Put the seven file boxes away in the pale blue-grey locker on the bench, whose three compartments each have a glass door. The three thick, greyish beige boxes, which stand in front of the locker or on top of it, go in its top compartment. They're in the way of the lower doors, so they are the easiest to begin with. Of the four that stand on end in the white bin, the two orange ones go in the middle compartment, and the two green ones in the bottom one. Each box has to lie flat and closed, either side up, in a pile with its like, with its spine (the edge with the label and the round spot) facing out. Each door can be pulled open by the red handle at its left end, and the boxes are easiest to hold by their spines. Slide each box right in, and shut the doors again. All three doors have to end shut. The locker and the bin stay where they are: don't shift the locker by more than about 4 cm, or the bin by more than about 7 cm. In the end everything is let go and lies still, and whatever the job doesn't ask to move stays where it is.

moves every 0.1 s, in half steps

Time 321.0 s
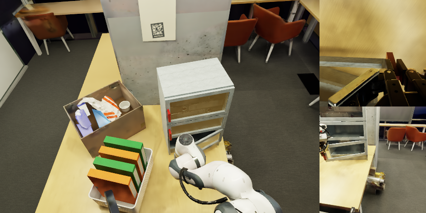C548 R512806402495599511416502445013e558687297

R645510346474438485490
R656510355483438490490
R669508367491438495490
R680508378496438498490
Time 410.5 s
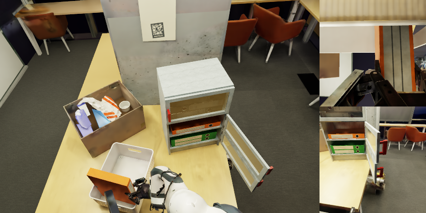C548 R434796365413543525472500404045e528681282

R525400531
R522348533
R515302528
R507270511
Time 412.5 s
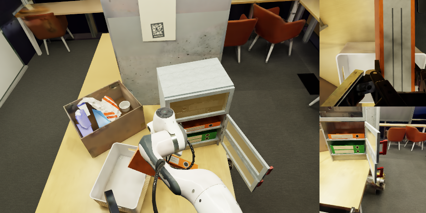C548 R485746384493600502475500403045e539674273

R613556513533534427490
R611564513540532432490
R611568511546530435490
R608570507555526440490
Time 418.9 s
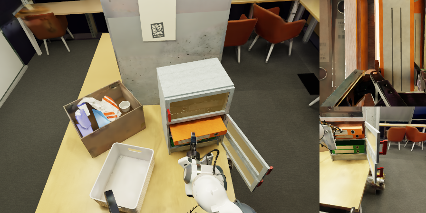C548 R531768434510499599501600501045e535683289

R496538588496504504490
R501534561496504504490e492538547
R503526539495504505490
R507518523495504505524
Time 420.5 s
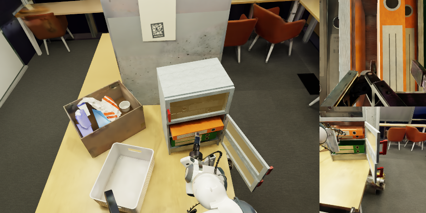C548 R538771433518498598500600502052e535684291

R548512484494520499462
R532512498494514499471e492504503
R519514512494510499481e489510511
R506514535494508499491
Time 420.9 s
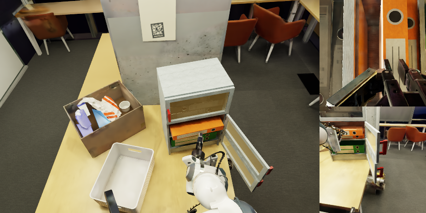C548 R543769434523497597500600503018e535685291

R495522556492506501500
R490530569492506501500
R491532577490504501500
R493536578490504501500
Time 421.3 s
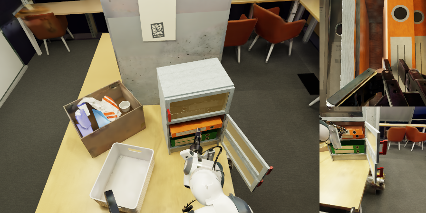C548 R540768443524496597501600504018e533688295

R495536574490504501500
R501536559490504501500
R503536547490504501500
R504534531490504503500
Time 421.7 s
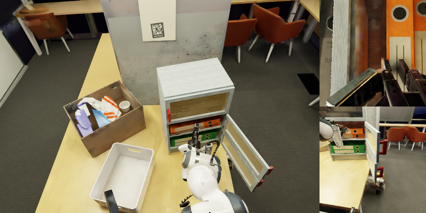C548 R539769451523496597501600504018e531693300

R506532519490506503500
R507532511490506503500
R507532505490506503500
R508532503490504503500
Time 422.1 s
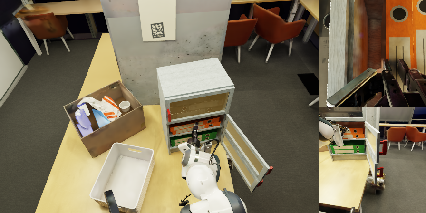C548 R539769453524496597501600504018e530695301

R508532501490504503500
R508530501490504503500
R506526501492504501500
R504516498
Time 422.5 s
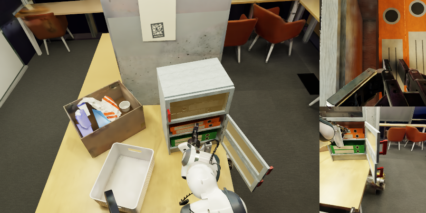C548 R540772453525500597501600500018e531696302

R502508498
hold
hold
hold
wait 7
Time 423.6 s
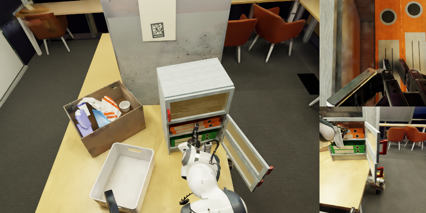C548 R540773453526501597501600499018e531695302

R506496464500500502482
R514496429500500502482
R542476396483518508485
R567452373468532512495
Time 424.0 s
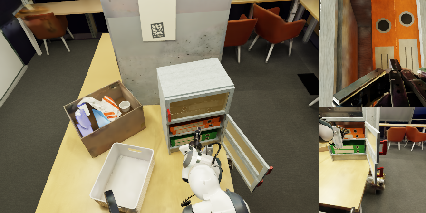C548 R544774447531506595499600495000e533692299

R585428381451542518500
R593412396443542523500
R596412417443536525500
R598424435447530526500
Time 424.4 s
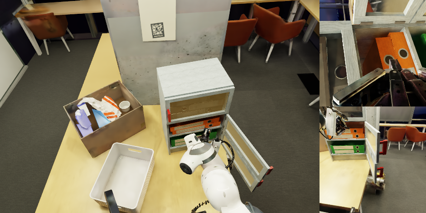C548 R557760435549535580483594470000e541680286

R599442447451522526500
R600456455453518527500
R599464459455512527500
R599464463456508529500
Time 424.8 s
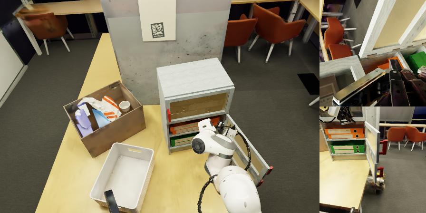C548 R573751429549560563465580451000e549676279

R599464465458502531500
R603466466458500535500
R612476459455494541500
R616484455454490547500
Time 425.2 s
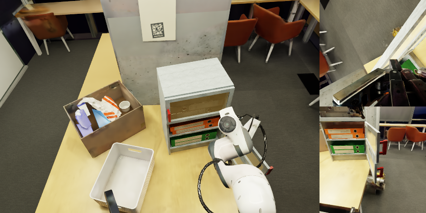C548 R590744424534581549451559436000e554675277

R625510448455482557500
R631530445456476565500
R625564444462470570500
R615590447467468573500
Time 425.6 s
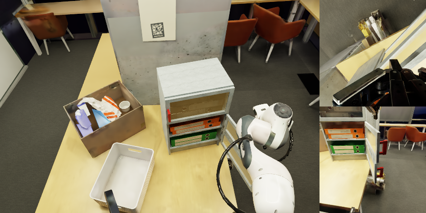C548 R610746411498594533444526421000e562677280

R578602451474474565500
R548602455479480558500
R502576466485490541500
R469548474489498525500
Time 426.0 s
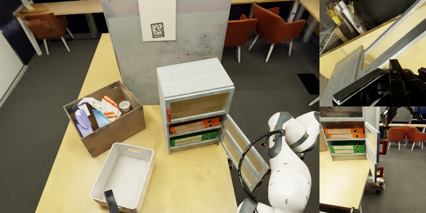C548 R620758403470592524447505415000e572684288

R431522470492508513500
R402508460493514509500
R368504444493526505500
R343506433493534505500
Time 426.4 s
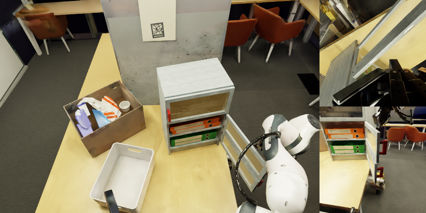C548 R609759403467591526443503418000e569680284

R323508433494540503500
R313512432492540503500
R309516447492540501500
R311518462492540501500
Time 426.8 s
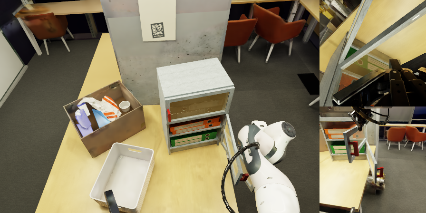C548 R583758400471590532429502430000e560673270

R319518485492540501500
R329520502492540501500
R340520525492540501500
R350522545492540499500
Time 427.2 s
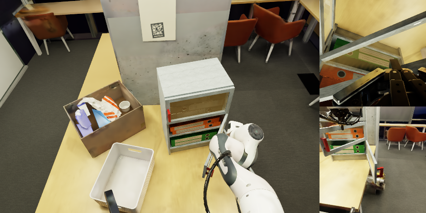C548 R557757403477590536417501444000e555671266

R363522570498542502500
R372524592502542504500
R387524618507542507500
R397522637511540507500
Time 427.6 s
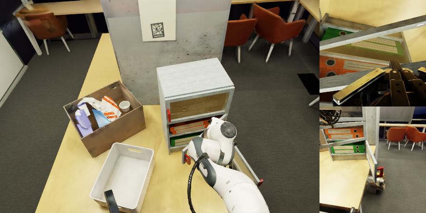C548 R537757415482588544408500460000e551673272

R417520641511538505500
R431518641513534506500
R449516623512528503500
R465516609510524503500
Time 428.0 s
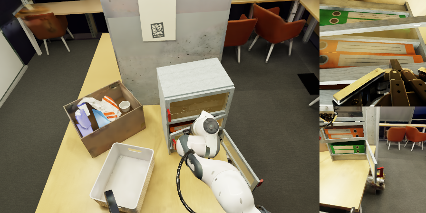C548 R527757433485583553403499474000e547678284

R478516586506520501500
R486514571504518500500
R492514549502514498500
R498514534500510498500
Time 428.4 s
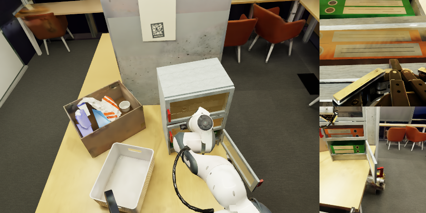C548 R524756441487582556402498480000e545682290

R499516522498506496500
R502516516498506496500
R503518512498506496500
R501518510496506496500
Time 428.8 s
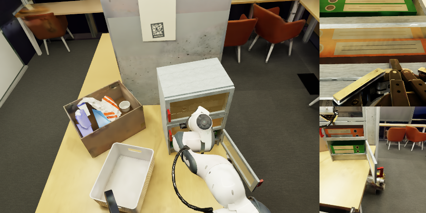C548 R524756442489581557402499481000e545683291

R501518508
R500516504
R500512502
R502506498
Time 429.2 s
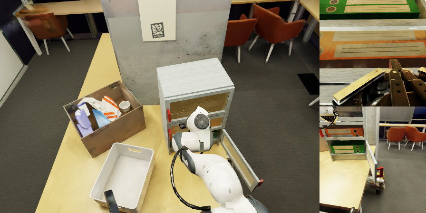C548 R524758443491582557401500483000e544684292

hold
hold
hold
hold
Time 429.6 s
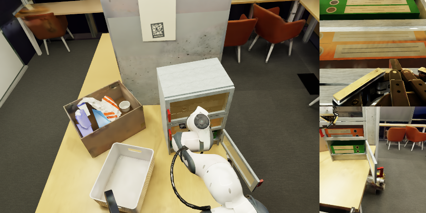C548 R524759443491582556401500483000e544684292

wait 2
R510500467
R518502434500498500500
R558510400495490495500
R594514370491482493500
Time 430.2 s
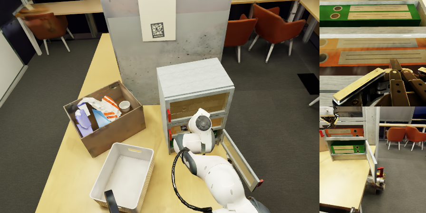C548 R526760440491583555401501483000e545683291

R636520369485472488500
R656526373481464488500
R664532389479458489500
R660536406481454492500
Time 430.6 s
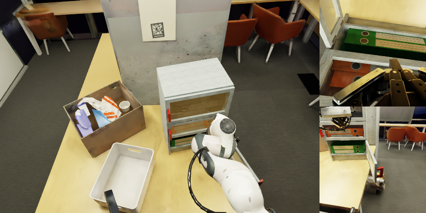C548 R551765427491588546405506470000e552678283

R656542424483450492500
R651546435485448494500
R649548447484448496500
R650552461486448496500
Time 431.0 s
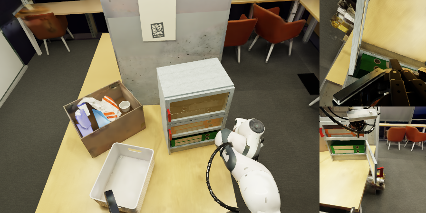C548 R578772416488594533415507448000e559678283

R651562469488446499500
R650570475490446499500
R638584474490446501500
R628594473492448503500
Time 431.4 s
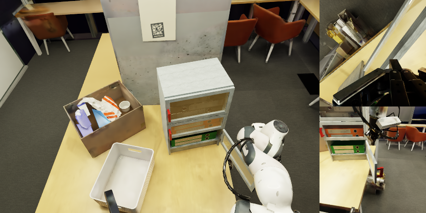C548 R607784407484597520433504426000e569684290

R592596471492456503500
R564592471494462503500
R511562473498478504500
R471532474500490504500
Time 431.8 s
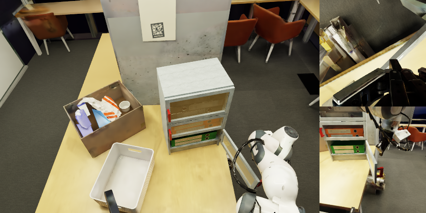C548 R618799402481597512444499417000e575691296

R425504469502502502500
R394492459504512502500
R359486449506524501500
R336482442506530501500
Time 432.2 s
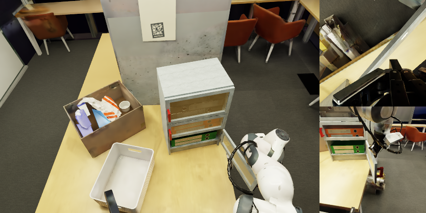C548 R609801400481597511441498419000e572688295

R319482446506534501500
R311484449504536500500
R309486467504536500500
R315486482504536500500
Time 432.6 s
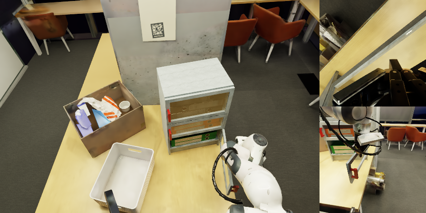C548 R580800398483597516426498432000e562681287

R325488501504536500500
R333488516504536498500
R343490536504536498500
R351492555504536500500
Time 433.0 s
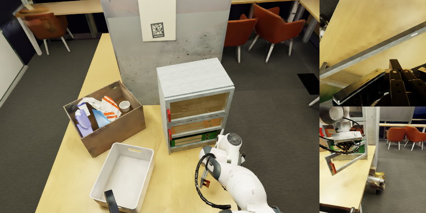C548 R556799403488597518415499447000e555680287

R360494578511536505500
R371498604519536508500
R384500625529536511500
R395500639535536512500
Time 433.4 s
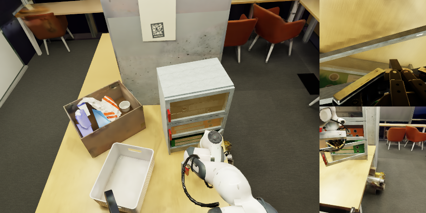C548 R539798414489596527408500461000e550683292

R414498635535532512500
R430494629533528510500
R451492609527524507500e460550550
R465490595523520507500e461544542
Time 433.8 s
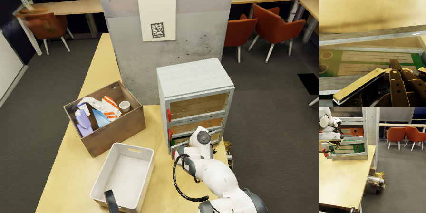C548 R527798433490589544403500477000e544691301

R475490578520514504500
R480488564518512504500
R487488545514508504500
R491488527509506505500
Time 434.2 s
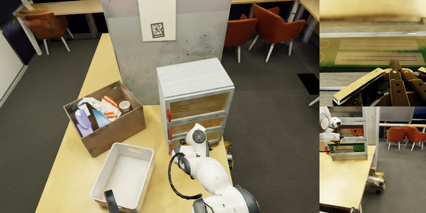C548 R525798441492587549402501481000e541695305

R494488515507504505500
R495488509507504505500
R495488507505504505500
R495488505505502505500
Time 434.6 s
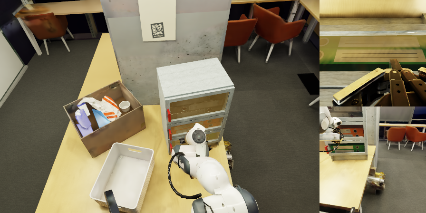C548 R525798442491586550402501482000e541696305

R496492504
R498494502
hold
hold
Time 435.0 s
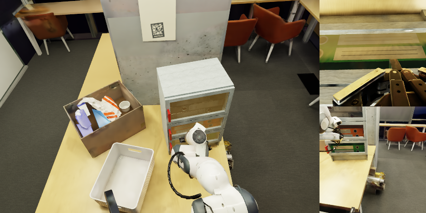C548 R524797443491585552401499484000e540696305

hold
hold
hold
hold
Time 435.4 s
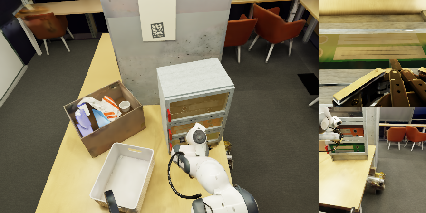C548 R524797443491585552402500483000e540696305

hold
hold
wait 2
R504494468500500500540
R509490439500500500540
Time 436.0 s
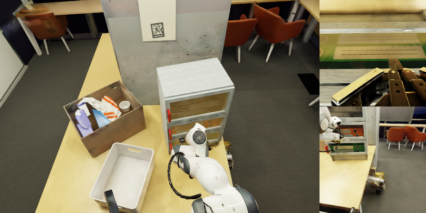C548 R524796443491584553402500483008e541695304

R516468397498500500540
R524446364496500500540
R527422356494500499540
R525408356494500499540
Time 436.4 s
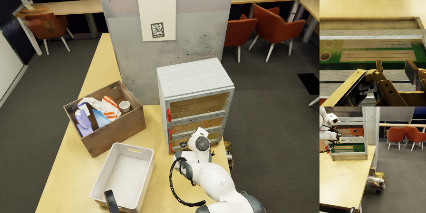C548 R526789431490584554402500483044e543686295

R523416376494500499540
R520434396494500499540
R517466423492500497531
R514490447490500497522
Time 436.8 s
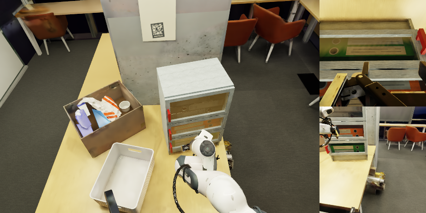C548 R528778420490583555402500482081e545678282

R510504465490502497512
R509510475490502499500
R508510481492502499500
R508508483492502499500
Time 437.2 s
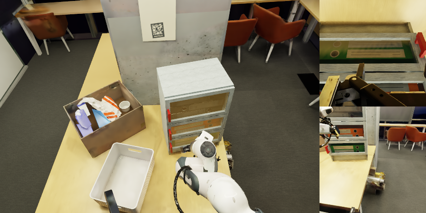C548 R528779417490584554402500482089e546677280

R506504485494502499500
R503500490
R501498494
hold
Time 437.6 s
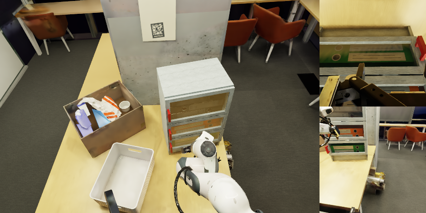C548 R529779416490585552402500482089e546676279

hold
hold
hold
hold
